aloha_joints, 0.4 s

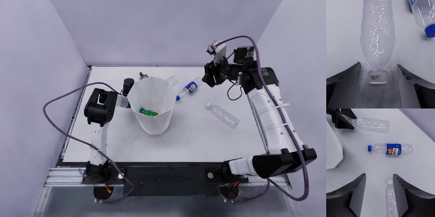R joints 10 82 95 -49 -22 -24, 364 -188 343, 68 50 -54, 65 -75 13, 48. L joints -14 132 71 41 41 3, 507 70 40, 53 -80 -26, -80 -58 16, 62. Camera -111 9 854, 51 0 -86, 0 -100 0
[-0.246, 2.304, 1.244, 0.709, 0.719, 0.060, 0.67, 0.177, 1.426, 1.657, -0.856, -0.384, -0.410, 0.51]

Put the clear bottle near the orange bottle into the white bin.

[-0.247, 2.302, 1.224, 0.709, 0.712, 0.049, 0.68, 0.177, 1.426, 1.657, -0.856, -0.384, -0.410, 0.51]
